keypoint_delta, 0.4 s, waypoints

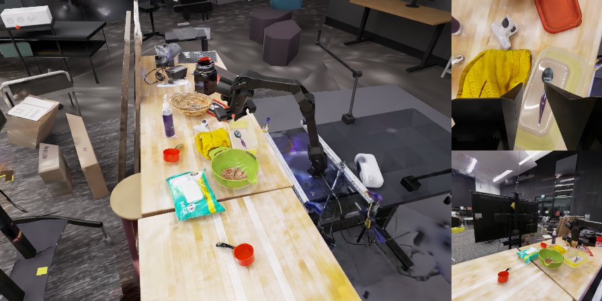R 28 716 1079, -20 93 32, 88 3 48, 32. Camera 831, 0 64 77, 100 0 0

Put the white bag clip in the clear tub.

R425519572454481459429488501
